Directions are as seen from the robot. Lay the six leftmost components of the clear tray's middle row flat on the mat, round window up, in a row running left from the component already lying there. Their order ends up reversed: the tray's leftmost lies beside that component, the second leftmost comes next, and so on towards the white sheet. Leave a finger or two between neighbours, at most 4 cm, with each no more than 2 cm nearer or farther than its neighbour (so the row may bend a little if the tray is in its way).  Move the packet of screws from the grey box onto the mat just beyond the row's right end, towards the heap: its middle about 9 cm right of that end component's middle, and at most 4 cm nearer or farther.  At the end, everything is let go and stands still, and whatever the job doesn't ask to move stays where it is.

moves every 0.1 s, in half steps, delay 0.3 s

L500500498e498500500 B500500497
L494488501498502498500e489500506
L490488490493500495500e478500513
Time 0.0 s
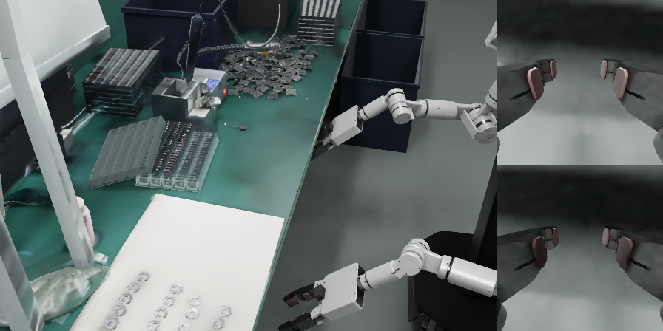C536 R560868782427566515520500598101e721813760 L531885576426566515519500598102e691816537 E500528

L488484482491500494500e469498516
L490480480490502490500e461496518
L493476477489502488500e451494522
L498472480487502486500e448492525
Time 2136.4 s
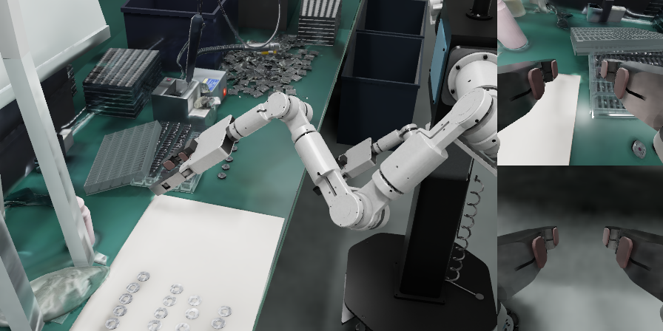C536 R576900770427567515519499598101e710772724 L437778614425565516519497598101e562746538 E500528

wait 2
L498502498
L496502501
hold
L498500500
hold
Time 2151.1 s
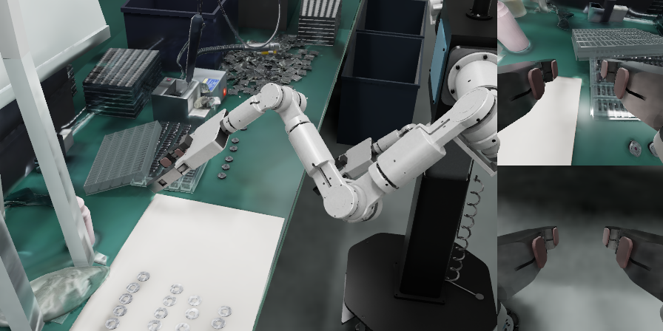C536 R576900770427567515519499598101e710772724 L435774614428568515518498598101e559741540 E500528

hold
L498504502501500506500
L498506502502500510500
L500512502502500510500
L502510502501500506500
L502510500
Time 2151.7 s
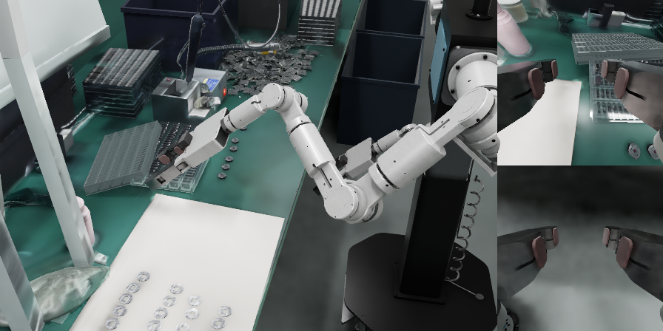C536 R576900771427567515519499598101e710772724 L435773614425565516519498598101e560742540 E500528

L500508500
L498506498
L498504500
L498506500
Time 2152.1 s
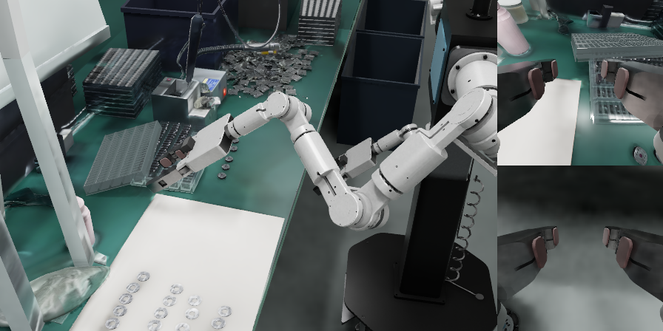C536 R576900771427567515519499598101e710772724 L435775615423562516519498598101e562746538 E500528

hold
L500504500
L500504500
L500506500
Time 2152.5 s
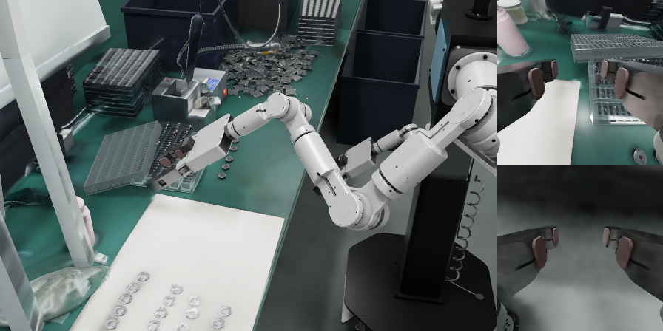C536 R576900771427567515519499598101e710772724 L434775615423562517519497598101e562746538 E500528

L500506500
L500506500
L500506500
L500506500
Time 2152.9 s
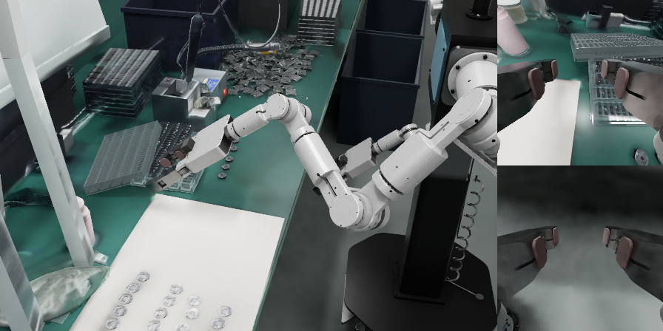C536 R576900771427567515519499598101e710772724 L434776615423562517519497598101e563746538 E500528

L500504500
hold
hold
hold
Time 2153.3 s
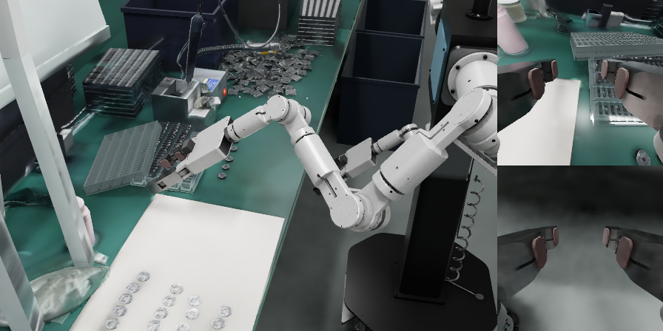C536 R576900771427567515519499598101e710772724 L434777615423562517519497598101e563746538 E500528

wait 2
L499496496
L497492493
L497494493
L498498498
L498502500
L500504500
L500504498
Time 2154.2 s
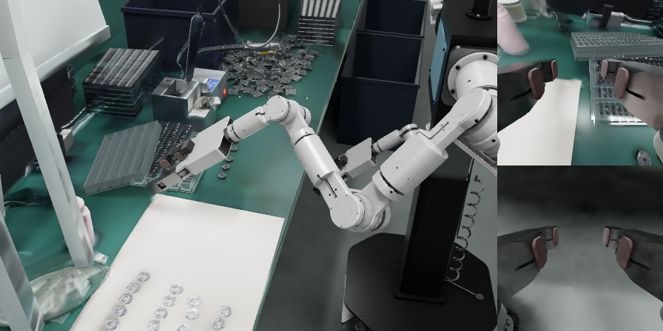C536 R576900771427567515519499598101e710772724 L434777615423562517519497598101e563746537 E500528

L498504500
L498504500
L500504500
L500504500
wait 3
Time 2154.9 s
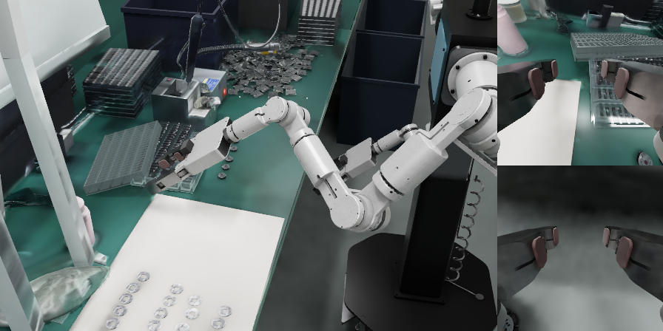C536 R576900771427567515519499598101e710772724 L433777615423561517519497598101e563747537 E500528

hold
L502502500
L504500499
hold
L504500499
hold
L502500500
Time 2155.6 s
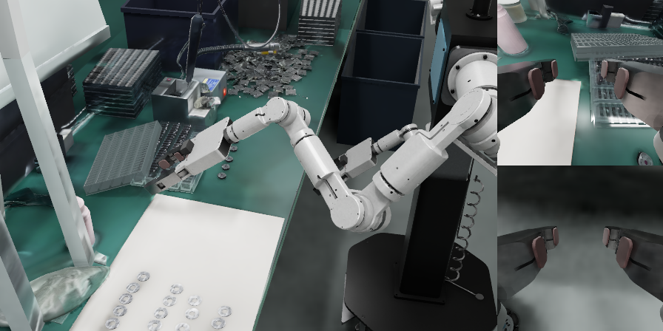C536 R576900771427567515519499598101e710772723 L434777615423561517519497598101e563747537 E500528

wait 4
L502500500
hold
L502498500
L502496500
hold
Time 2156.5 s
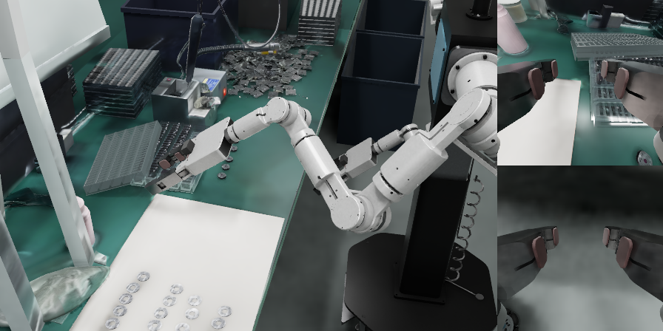C536 R576900771427567515519499598101e710772723 L434777615423561517519497598101e563747537 E500528

hold
hold
hold
L502500500
hold
L502498500
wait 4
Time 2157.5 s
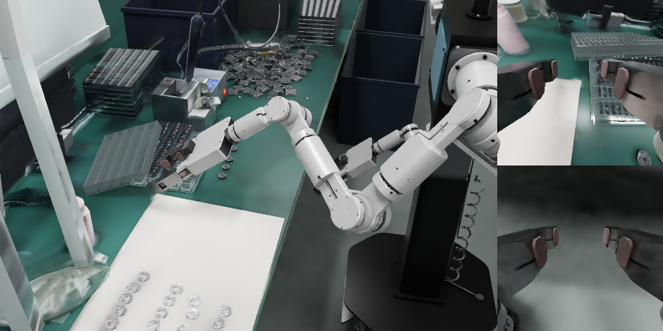C536 R576900771427567515519499598101e710772723 L435777614423561517519497598101e563747537 E500528

hold
L502498500
L502496500
L502496500
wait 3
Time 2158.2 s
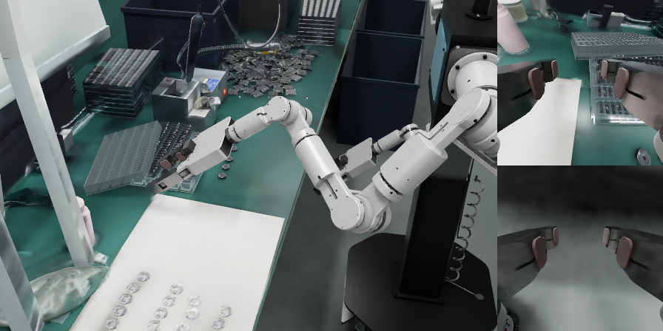C536 R576900771427567515519499598101e710772723 L435777614423562516519497598101e563747537 E500528

hold
hold
hold
L500498500
L502496500
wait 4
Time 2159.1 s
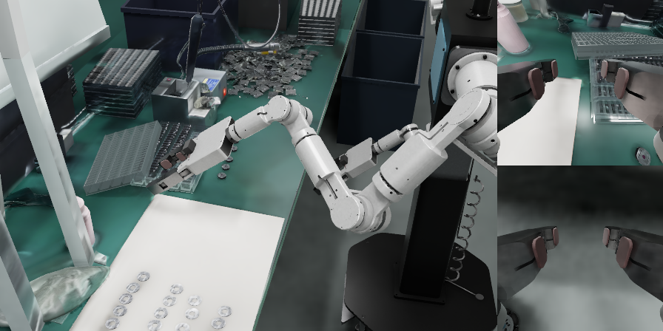C536 R576900771427567515520499598101e710772723 L435776614423562516519497598101e563747537 E500528

hold
L500498498
L500494498
L500490500
L498490500
L498490500
L498490500
L498494498
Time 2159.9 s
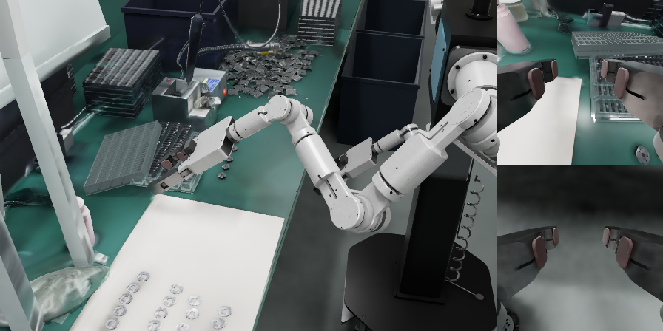C536 R576900771427567515520499598101e710772723 L436776614423562516519498598101e563747537 E500528

L500498500
hold
hold
L498496498499500486500
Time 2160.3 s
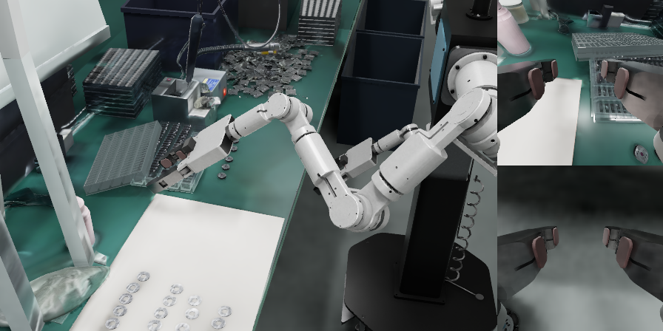C536 R576900771427567515520499598101e710772723 L435775614423562516519498598101e560743538 E500528

L497494494497502472500
L491486498495502476500
L490486500497500482500
L496494503497500482500
L499494504498500488500
L496494503
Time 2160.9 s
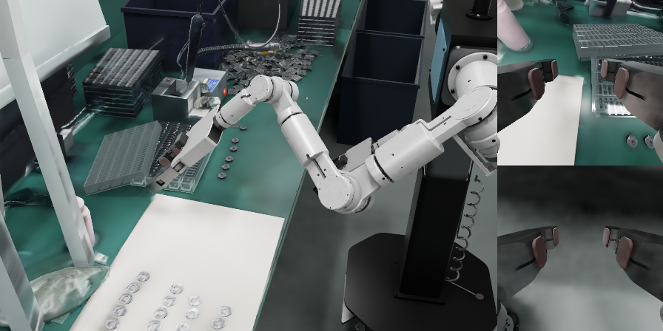C536 R576900770427567515519499598101e710772724 L435774613436575515519497598101e554733542 E500528

L498500502
L502506500
L502506500
L502506500
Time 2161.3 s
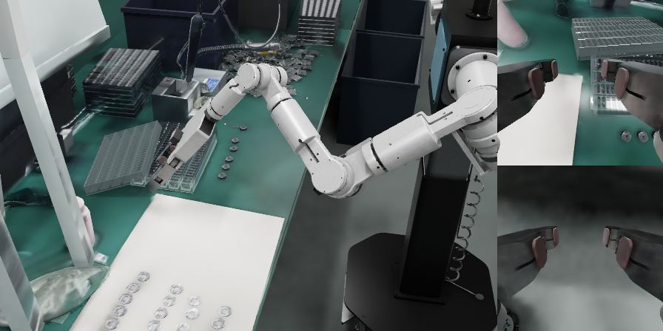C536 R576900771427567515519499598101e710772723 L435773613440579514519497598101e551727546 E500528

hold
hold
hold
hold
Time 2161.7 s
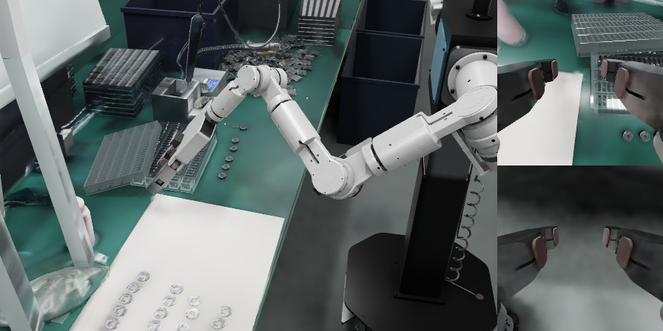C536 R576900771427567515519499598101e710772723 L436775613441579514519497598101e551727546 E500528

hold
L500502500
L500504500
L500506502
L500506500
L500504500
L500504500
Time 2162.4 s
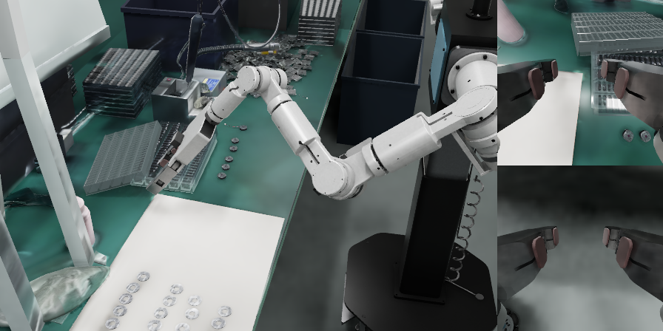C536 R576900771427567515519499598101e710772723 L435776613441579514519497598101e551728546 E500528

L500506500
L500504500
hold
hold
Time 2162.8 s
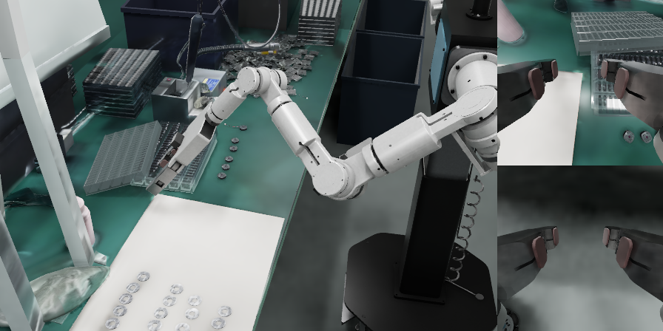C536 R576900771427567515519499598101e710772723 L435777613441579514519497598101e552728546 E500528

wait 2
L500504500
L500506502
L500504500
L502504500
hold
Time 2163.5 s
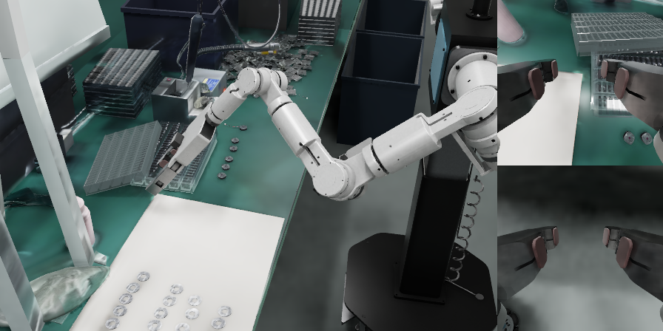C536 R576900771427567515519499598101e710772724 L435777613440579514519497598101e552729546 E500528

hold
hold
hold
L500500500
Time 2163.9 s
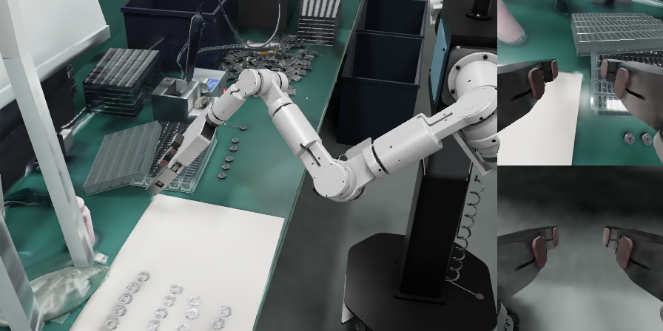C536 R576900770427567515519499598101e710772724 L435777613440579514519496598101e552729546 E500528

L498498500
L496498501
L496498501
hold
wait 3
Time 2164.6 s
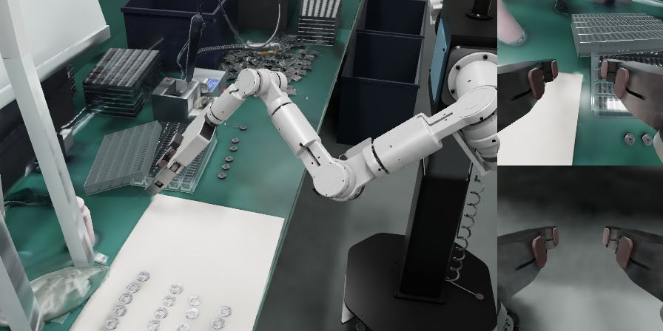C536 R576900770427567515519499598101e710772724 L435777613440579514519497598101e552728546 E500528

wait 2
L498498500
L496498501
L496496501
L498496500
L500492500
L500490500
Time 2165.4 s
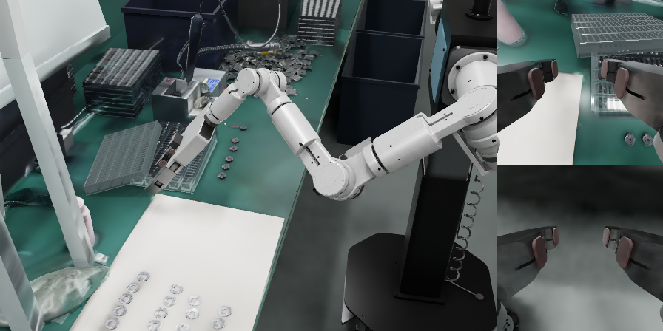C536 R576900770427567515519499598101e710772724 L434777613440579514519497598101e552728546 E500528

L500490500
L502490502
L504494499
L504500499
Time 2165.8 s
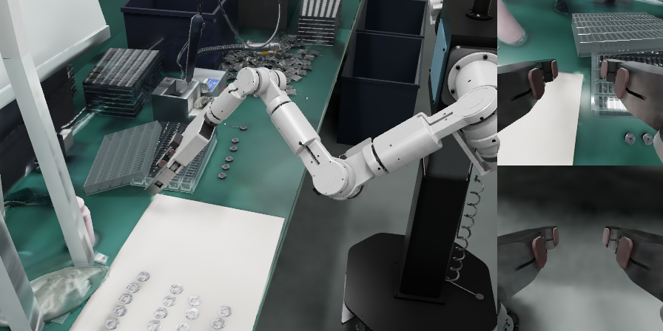C536 R576900770427567515519499598101e710772724 L435776613440579514519497598101e552728546 E500528

L502504500
L500504500
L500504500
L500504500
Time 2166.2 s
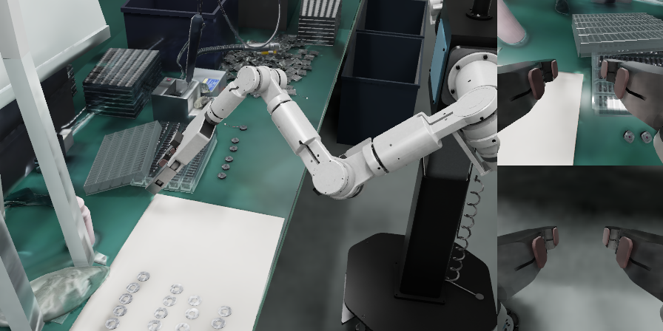C536 R576900770427567515519499598101e710772724 L435776613441579514519497598101e552728546 E500528

L500504500
L500506500
L500504500
hold
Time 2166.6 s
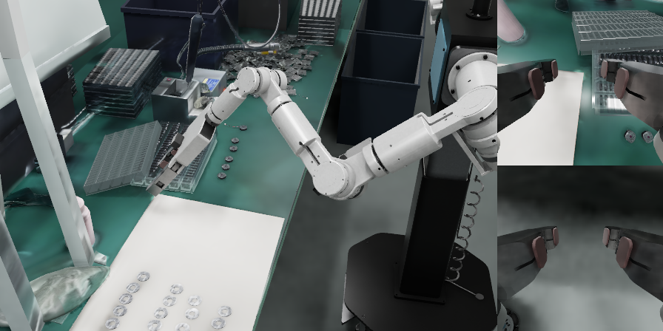C536 R576900770427567515519499598101e710772724 L436777612441580513519497598101e552728546 E500528

hold
hold
hold
L500502502
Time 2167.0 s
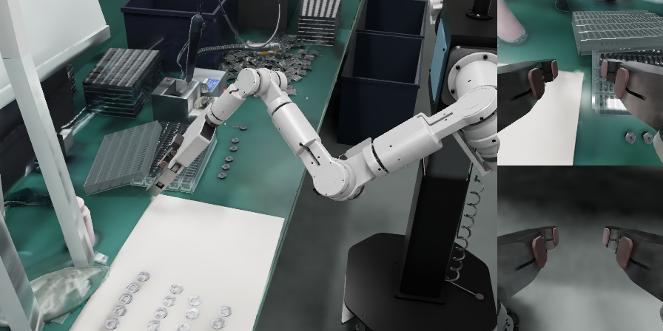C536 R576900770427567515519499598101e710772724 L435777612441579514519497598101e552728546 E500528

L502504502
L502504500
L502504502
L502502500
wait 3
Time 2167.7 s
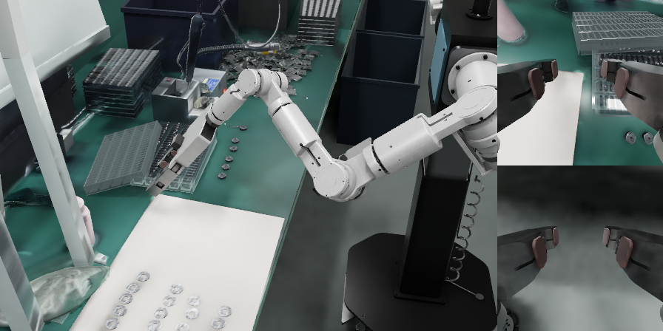C536 R576900770427567515519499598101e710772724 L435777612440579514518497598101e552729546 E500528

hold
L500496500
L500494500
L498492502
L496490501
L498494500
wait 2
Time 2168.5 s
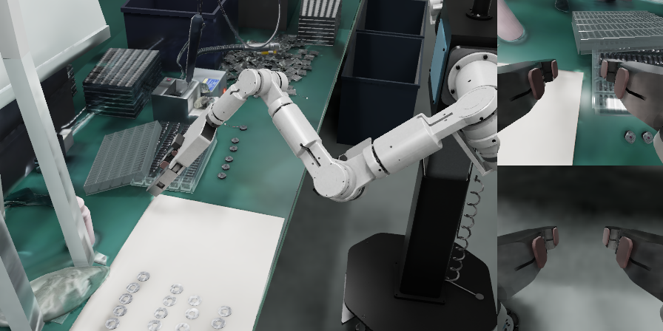C536 R576900770427567515519499598101e710772724 L435776613440579514519497598101e552729546 E500528

hold
L498496502
L497494505
L498498502
L500504500
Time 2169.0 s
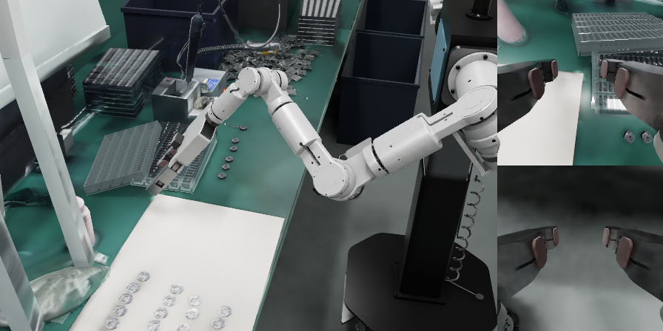C536 R576900770427567515519499598101e710772724 L435776613440579514519497598101e552728546 E500528

L500506500
L500504500
L498504500
L500504500
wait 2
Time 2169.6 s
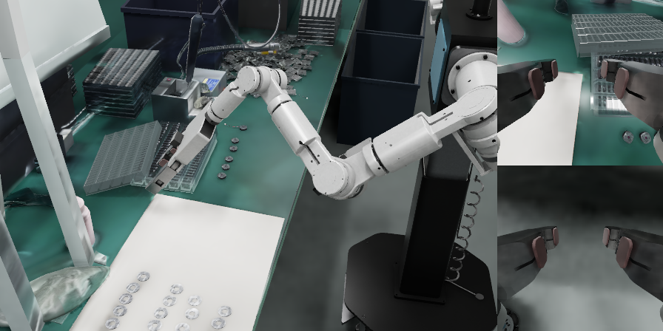C536 R576900770427567515519499598101e710772724 L435776613440579514519497598101e552728546 E500528

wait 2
L500502500
L500504500
L502504500
L502504500
hold
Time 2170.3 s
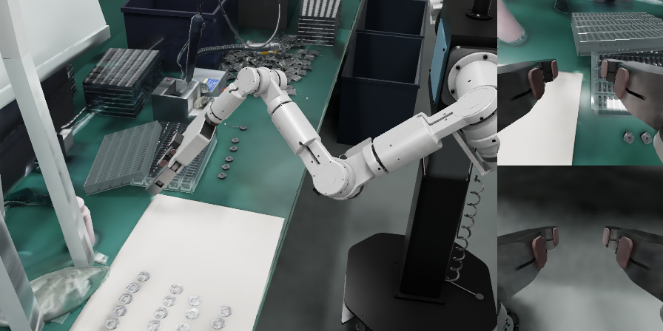C536 R576900770427567515519499598101e710772724 L435777613441579514519497598101e552728546 E500528

hold
hold
hold
L502500500
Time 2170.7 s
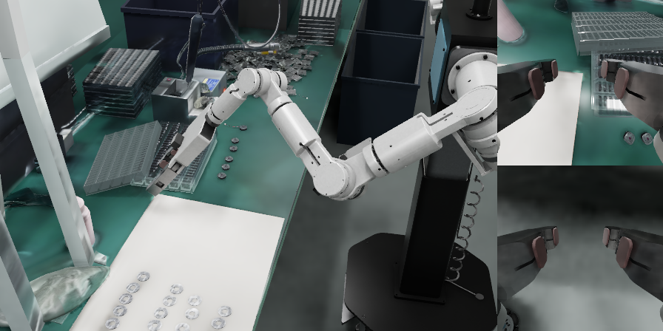C536 R576900770427567515519499598101e710772724 L435777613440579514518497598101e552729546 E500528

L504502499
L504502499
L504504499
hold
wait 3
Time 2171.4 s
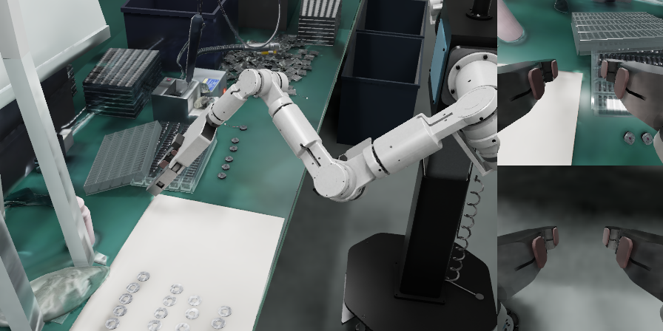C536 R576900770427567515519499598101e710772724 L436777613440579514518497598101e552729546 E500528

hold
L502502500
L504502499
L504502499
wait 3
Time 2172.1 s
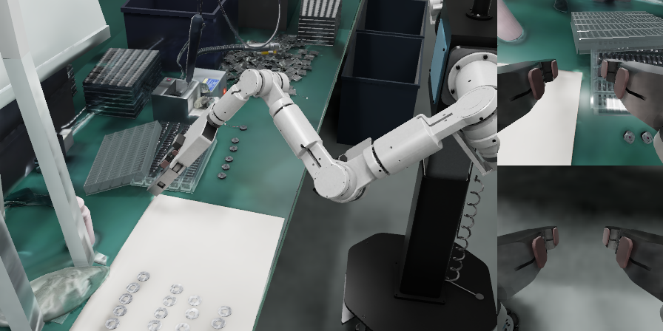C536 R576900770427567515519499598101e710772724 L436777613440579514519497598101e553730546 E500528

hold
L500502500
L502504500
hold
L502502502
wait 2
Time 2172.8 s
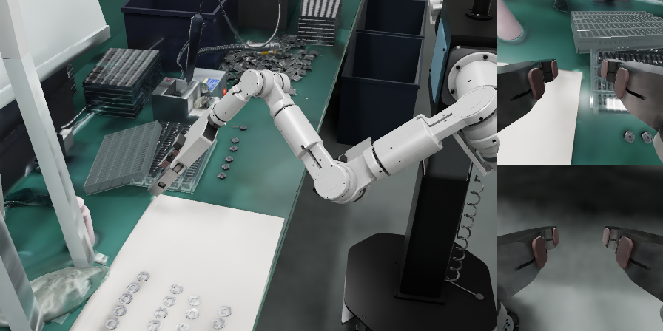C536 R576900770427567515519499598101e710772724 L436778613440579514519496598101e553730545 E500528

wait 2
L500498500
hold
L500494500
L500490500
L500488500
L498486500
L496484501502500508500
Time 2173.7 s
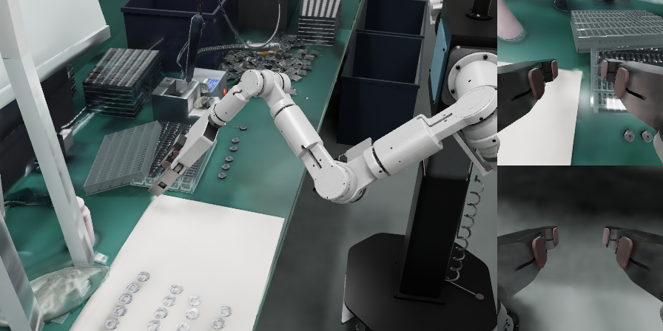C536 R576900770427567515519499598101e710772724 L437778613440579514519497598101e553730545 E500528

L494480501505500517500
L496490499504498522500
L498496498505498524500
L500502502505500526500
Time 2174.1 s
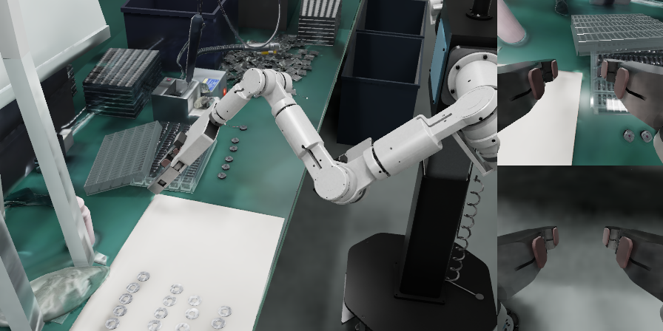C536 R576900771427567515519499598101e710772724 L436775614436575515519497598101e555734543 E500528

L502508498505498526500
L506512499503500514500
L506510499
hold
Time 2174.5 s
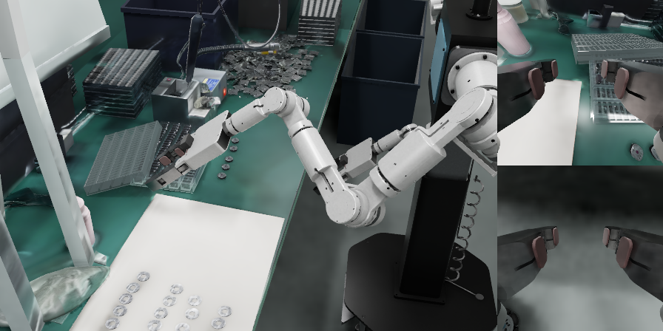C536 R576900771427567515519499598101e710772723 L435775614422560517519497598101e562745537 E500528

hold
hold
hold
L494500499499500496500
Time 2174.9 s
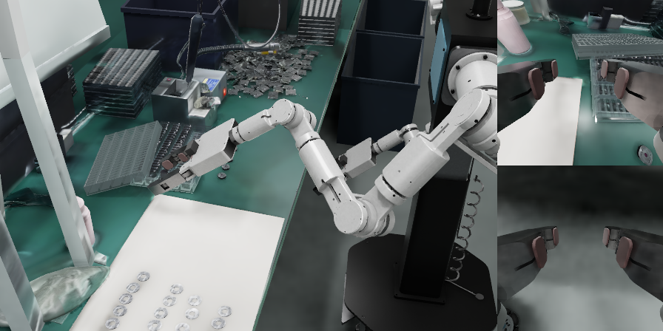C536 R576900770427567515519499598101e710772724 L436776613422560517519497598101e564748535 E500528

L490500500
L490496502499500496500
L494502501
L494502499499500496500
L496502501
L496502501499500496500
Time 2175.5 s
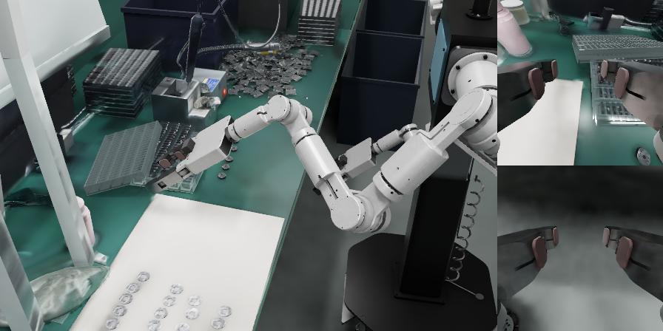C536 R576900770427567515519499598101e710772724 L435775613423562517519497598101e563746536 E500528

L496504501
L494500501500500498500
L498502500
L500504500
